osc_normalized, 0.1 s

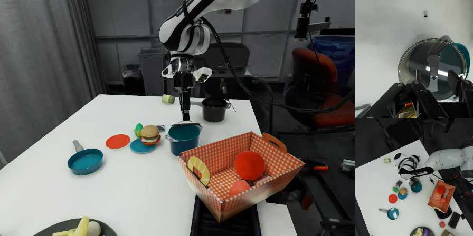R 557 -259 103, -11 50 -86, -19 84 51, 44. Camera 488 421 473, 13 -87 -47, -99 -13 -3

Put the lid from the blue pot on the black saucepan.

[0.000, 0.000, 0.000, 0.000, 0.000, 0.000, 0.08]
